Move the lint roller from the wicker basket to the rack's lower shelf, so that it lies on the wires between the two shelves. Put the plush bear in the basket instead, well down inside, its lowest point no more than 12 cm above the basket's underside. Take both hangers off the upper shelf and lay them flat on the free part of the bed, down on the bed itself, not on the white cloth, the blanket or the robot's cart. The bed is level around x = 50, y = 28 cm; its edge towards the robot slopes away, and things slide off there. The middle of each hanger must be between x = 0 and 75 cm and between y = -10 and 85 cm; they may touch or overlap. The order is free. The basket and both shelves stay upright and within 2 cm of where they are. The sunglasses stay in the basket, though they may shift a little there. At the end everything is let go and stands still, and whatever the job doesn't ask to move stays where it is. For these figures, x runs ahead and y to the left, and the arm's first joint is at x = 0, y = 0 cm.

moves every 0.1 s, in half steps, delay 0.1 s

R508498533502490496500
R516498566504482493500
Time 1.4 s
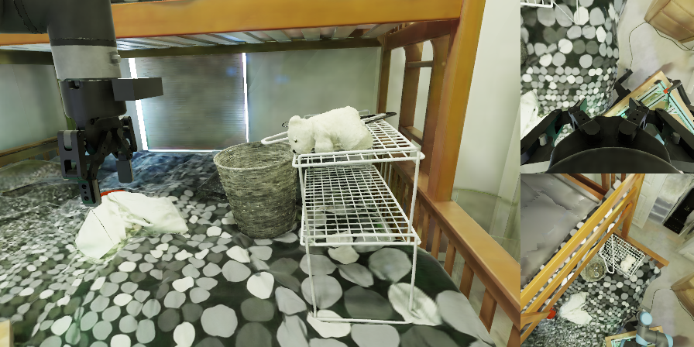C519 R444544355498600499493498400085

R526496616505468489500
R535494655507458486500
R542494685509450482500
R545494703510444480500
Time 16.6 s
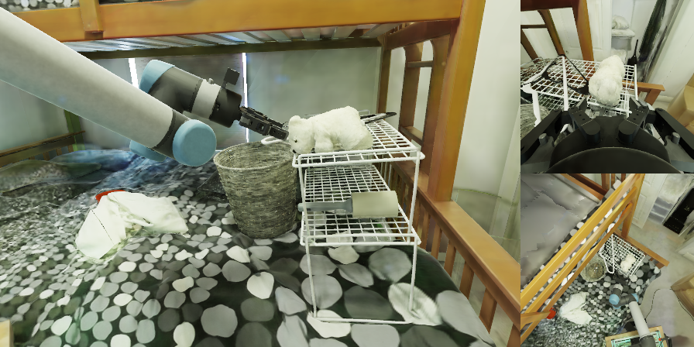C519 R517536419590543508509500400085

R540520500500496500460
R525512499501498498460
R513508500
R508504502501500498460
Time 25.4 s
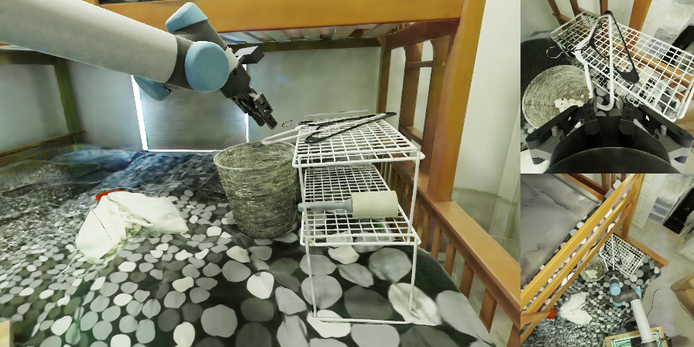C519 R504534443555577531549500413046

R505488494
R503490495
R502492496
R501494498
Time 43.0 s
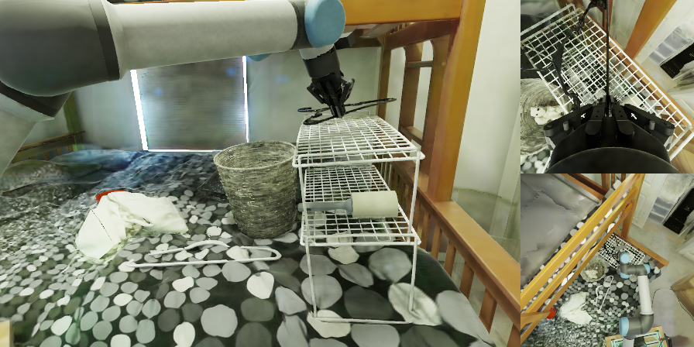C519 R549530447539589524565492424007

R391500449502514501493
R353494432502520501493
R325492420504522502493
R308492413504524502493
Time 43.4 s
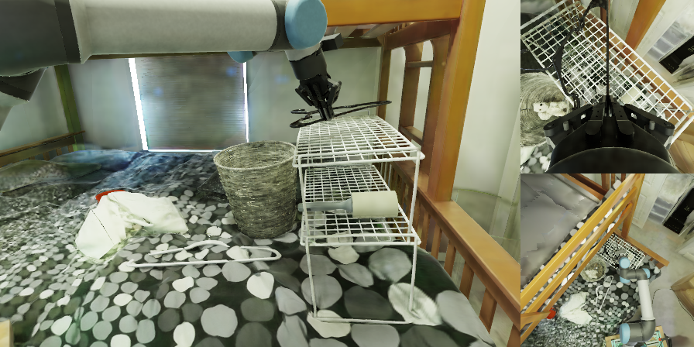C519 R536530441540589522560493420007

R299492409503526504493
R296494407503526504493
R294494406503526504493
R295494404504526502493
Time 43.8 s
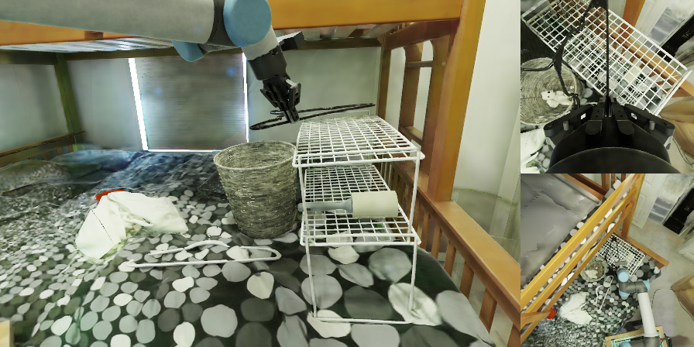C519 R513530430540590519551495414007

R295494404504526502493
R295494404504526502493
R295494404504526502493
R297494405503526504493
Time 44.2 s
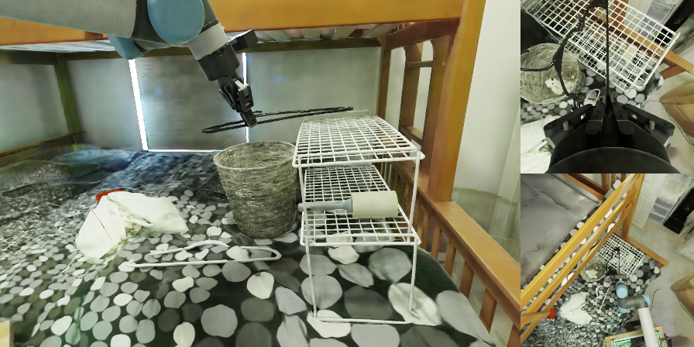C519 R488529419541590516542497409007

R295496404503526504493
R295498404503526504493
R295504404501526503493
R295510404501526503493
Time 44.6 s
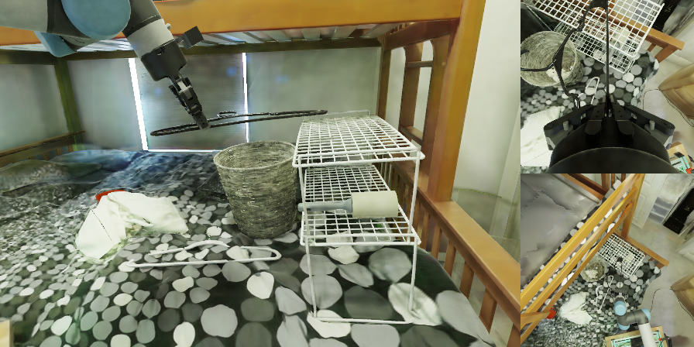C519 R467528409542590513533498406007

R302536408501526503493
R309562412502526505493
R336606425502524505493
R360642440502520505493
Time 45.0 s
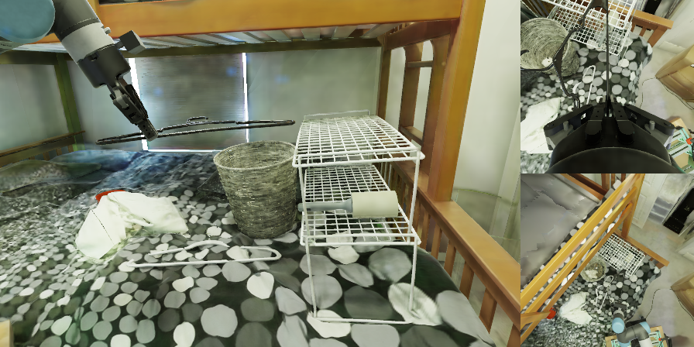C519 R441533397542590509521500402007

R397674459500516504493
R426694473500514504493
R451706486498510504493
R467714494498510504493
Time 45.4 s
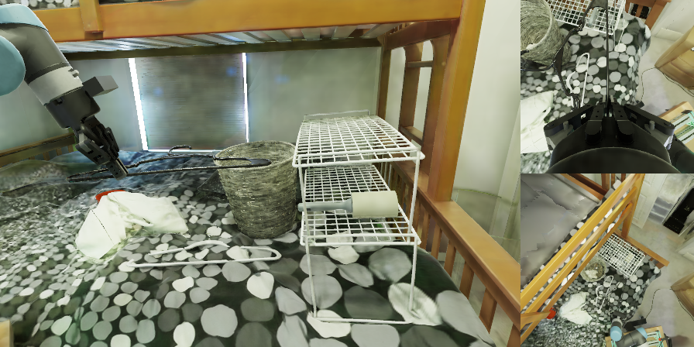C519 R429554393540591506514500401007

R479714501498508504493
R488714505498506504493
R501706512
R512700515499504502493
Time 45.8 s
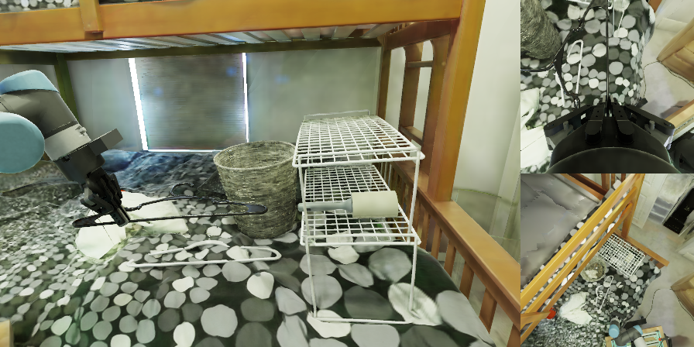C519 R427579393539592504511500401007

R527690523
R536682525
R546674528
R550668530
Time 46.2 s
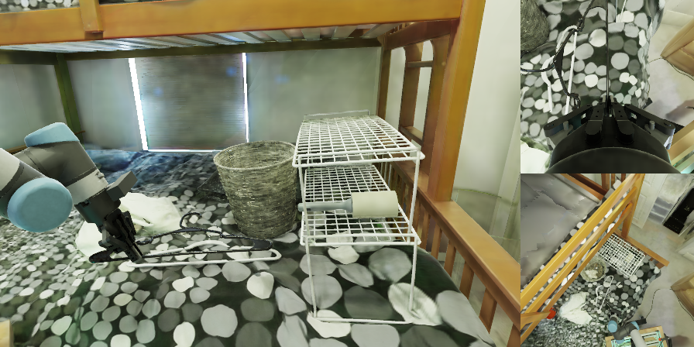C519 R431602397539592504510500401007

R544654525
R535640520
R525612513
R516590508
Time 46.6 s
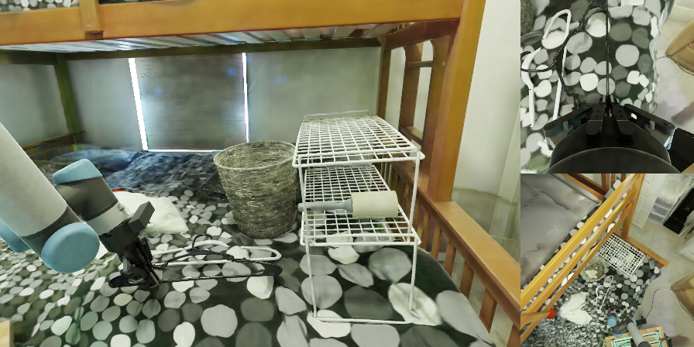C519 R436620399539592504510500401007

R509560505
R505536503
R504520502
R502510501
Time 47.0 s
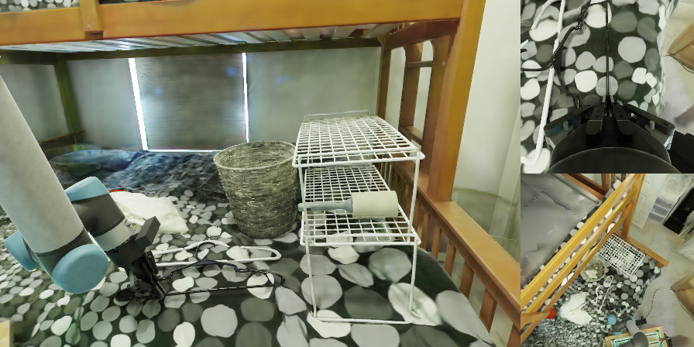C519 R437626400539592504510500401007

R502506501
R501504503
hold
R502500501500500500533
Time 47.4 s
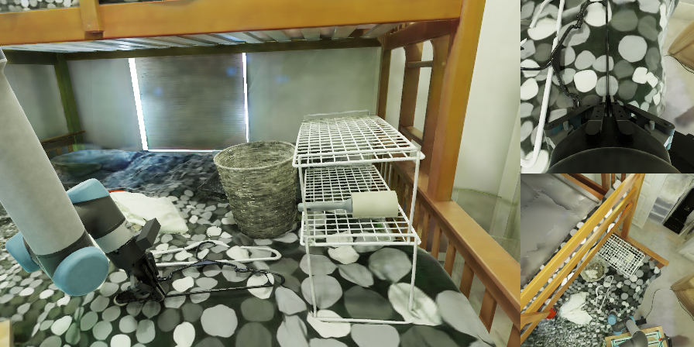C519 R437627400539592504510500401007

R502498501500500500533
R500496500500500500533
R500496500500500500533
R500498500500500500522
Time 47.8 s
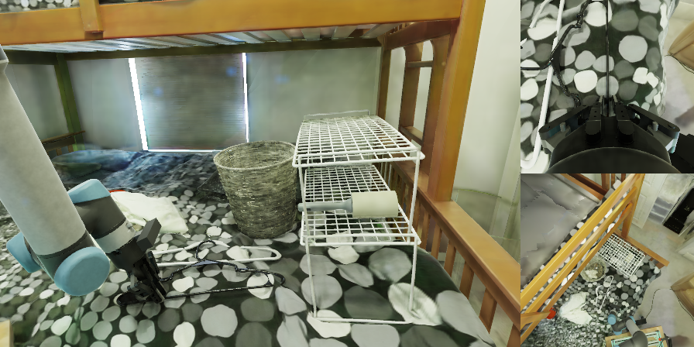C519 R437627400539592504510500401033

R500498500500500500507
R494462495
R488428492501498503500
R479378485500496504500
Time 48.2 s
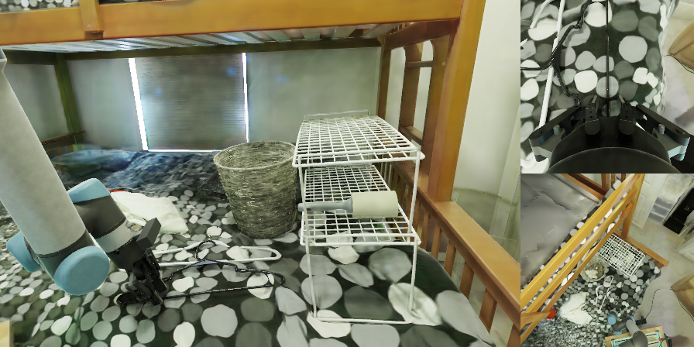C519 R437625400539592504510500401040

R471340478499494506500
R464314473498494508500
R460298468498492508500
R464312470499494506500
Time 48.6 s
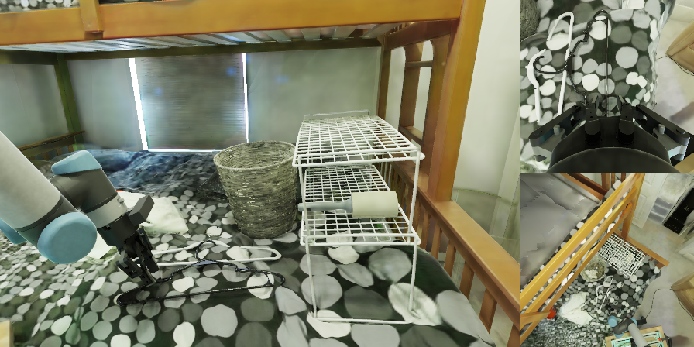C519 R434606398536593504512500401040

R466330474499494506500
R476380481500496504500
R484422487
R491458491
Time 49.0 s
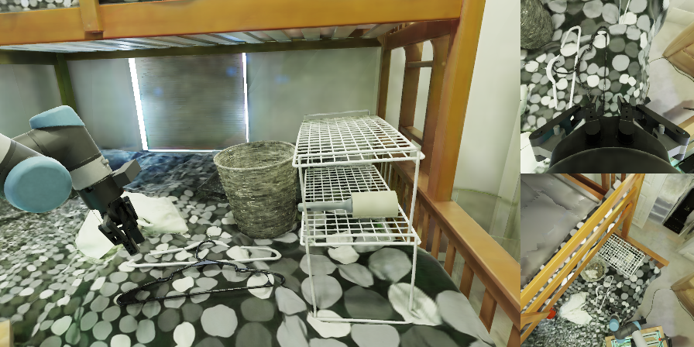C519 R430589396534594505515500401040

R496478495
R497490496
R499494497
hold
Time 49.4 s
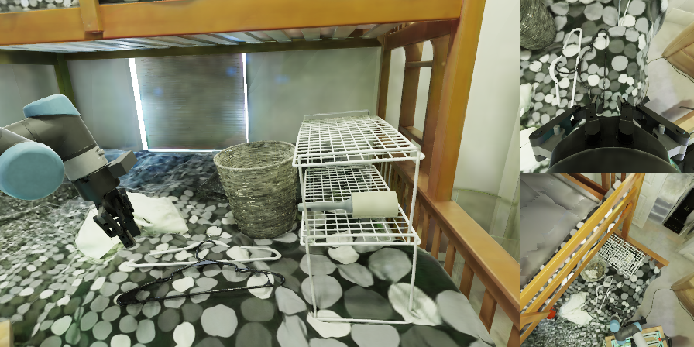C519 R430585395533594505515500401040

hold
hold
hold
hold
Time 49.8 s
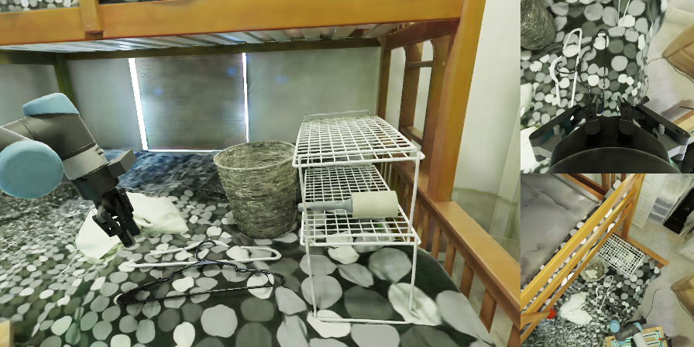C519 R430584395533594505515500401040

hold
hold
hold
hold
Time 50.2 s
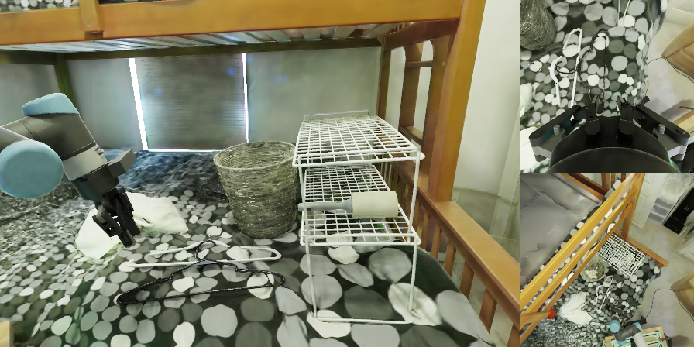C519 R430584395533594505515500401040

hold
hold
hold
hold
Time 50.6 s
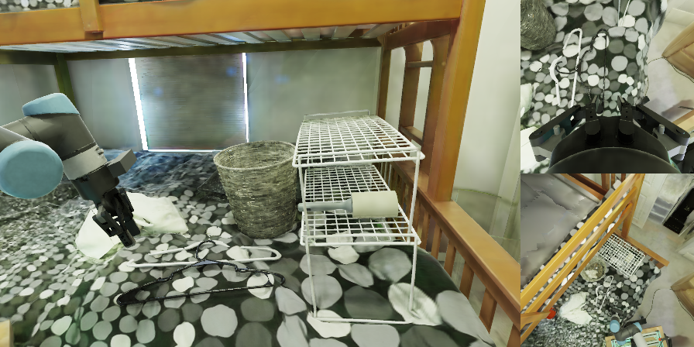C519 R430584395534594505515500401040

hold
hold
hold
hold
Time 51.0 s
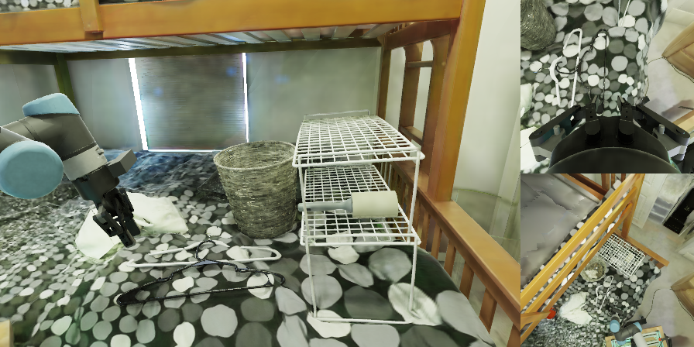C519 R430584395534594505515500401040

done
